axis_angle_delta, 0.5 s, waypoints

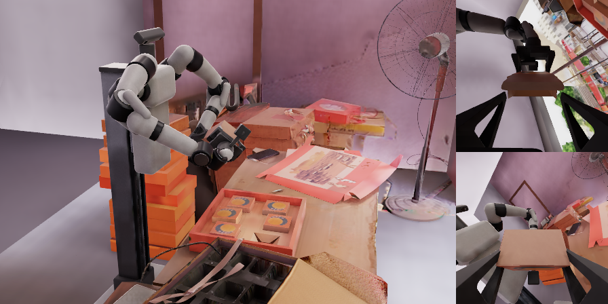R 345 -102 285, -26 94 23, 68 35 -65, 79. L 270 -38 239, 63 -71 30, 69 35 -63, 88. Camera 906 -1661 824, -32 88 -34, 94 34 0

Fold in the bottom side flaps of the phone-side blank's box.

right position: 0.0 0.0 0.0; gripper: 7.6
left position: 1.3 -1.6 0.7; rotation: -0.88 0.44 -0.17 0.3; gripper: 9.0
